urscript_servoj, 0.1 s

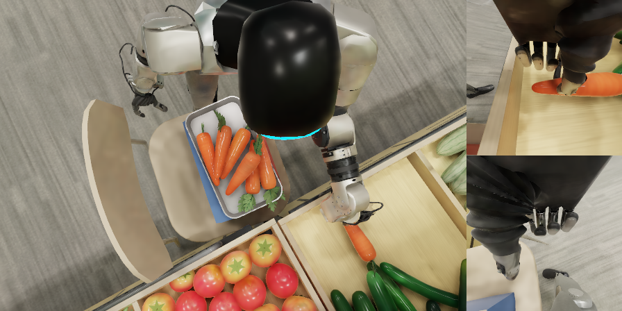R joints 0 -12 -15 48 -4 -3 -5, -47 -275 146, 30 55 -78, -1 82 57, 72, tips -17 -65 142, -16 -158 135, 5 -90 98, 16 -93 90, 31 -98 80. L joints -70 9 27 34 -15 69 62, 316 210 272, 48 -23 -85, -30 86 -41, 17, tips -12 93 134, -14 123 131, -3 95 93, 11 100 86, 25 101 78. Camera 230 -67 1159, -11 1 -99, 10 100 0
servoj([-0.0081, -0.2116, -0.2549, 0.8461, -0.0637, -0.0549, -0.0821]) # right
rq_move(0) # right
set_thumb([-0.017, -0.065, 0.142]) # right
set_index([-0.016, -0.158, 0.135]) # right
set_middle([0.005, -0.090, 0.098]) # right
set_ring([0.016, -0.093, 0.090]) # right
set_little([0.031, -0.098, 0.080]) # right
servoj([-1.2153, 0.1572, 0.4700, 0.6016, -0.2579, 1.2075, 1.0825]) # left
rq_move(194) # left
set_thumb([-0.012, 0.093, 0.134]) # left
set_index([-0.014, 0.123, 0.131]) # left
set_middle([-0.003, 0.095, 0.093]) # left
set_ring([0.011, 0.100, 0.086]) # left
set_little([0.025, 0.101, 0.078]) # left

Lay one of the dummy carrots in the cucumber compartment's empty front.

servoj([-1.2186, 0.1610, 0.4649, 0.6050, -0.2557, 1.2053, 1.0825]) # left
rq_move(213) # left
set_thumb([-0.012, 0.092, 0.134]) # left
set_index([-0.014, 0.124, 0.131]) # left
